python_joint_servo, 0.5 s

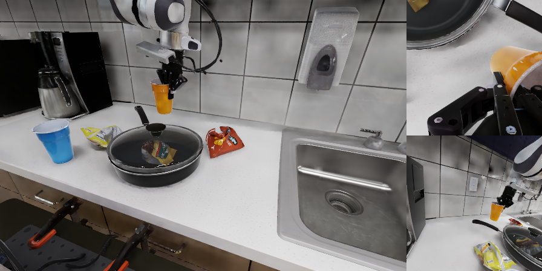R joints -5 22 7 -111 10 137 8, 635 38 160, 6 17 -98, 29 94 18, 3. Camera 3 -312 370, 84 29 -46, 34 -94 1
arm.servo_j([-0.094, 0.389, 0.115, -1.943, 0.177, 2.383, 0.146])
arm.gripper.move(0.003)

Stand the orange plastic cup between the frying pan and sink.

arm.servo_j([-0.101, 0.380, 0.118, -1.944, 0.180, 2.359, 0.114])
arm.gripper.move(0.000)
